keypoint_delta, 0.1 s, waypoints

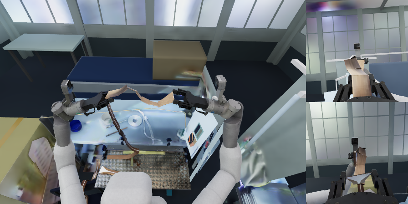R 98 416 429, -96 -28 2, 2 0 100, 51. L -161 424 432, 92 -40 0, -1 0 -100, 30. Camera 1140, 1 72 69, 100 -2 0

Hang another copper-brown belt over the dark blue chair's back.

R492502498501501543499501459 L486465495499498528499497468
